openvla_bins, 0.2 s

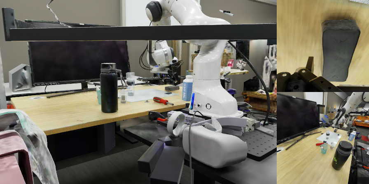R 243 -54 1661, 26 86 43, -72 -13 68, 87. Camera 286, 0 -98 -18

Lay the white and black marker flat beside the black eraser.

116 117 111 125 134 134 255
